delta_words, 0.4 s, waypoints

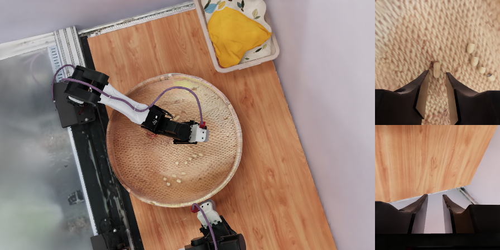R 159 1269 -159, 35 89 30, 79 -45 41, 23. L 42 1433 181, 71 70 -10, -13 -1 -99, 27. Camera 1493, 2 99 16, 100 -2 0

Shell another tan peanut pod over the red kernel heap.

R right 0 tipaway 0 L left 3 down 33 away 2 tipaway 1 tipleft 2 open 1
